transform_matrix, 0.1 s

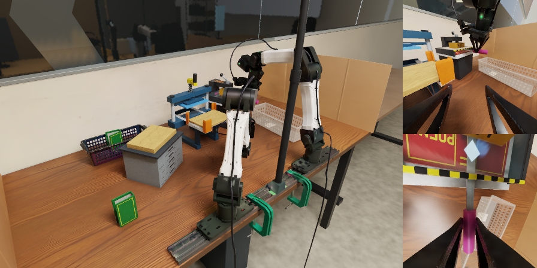R 422 -306 181, 31 -20 -93, 22 -94 28, 21. L 285 -110 149, 70 -72 -1, -72 -70 1, 58. Camera -414 679 646, 69 -55 -47, -62 -78 -1
right matrix: 0.925 0.223 0.306 0.422 0.292 -0.935 -0.201 -0.306 0.242 0.275 -0.930 0.181; gripper: 0.021
left matrix: 0.012 -0.716 0.698 0.285 0.001 -0.698 -0.716 -0.110 1.000 0.010 -0.007 0.149; gripper: 0.058

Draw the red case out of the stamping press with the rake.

right matrix: 0.931 0.220 0.292 0.426 0.287 -0.934 -0.212 -0.306 0.226 0.281 -0.933 0.180; gripper: 0.000
left matrix: 0.012 -0.716 0.698 0.285 0.001 -0.698 -0.716 -0.110 1.000 0.010 -0.008 0.149; gripper: 0.059
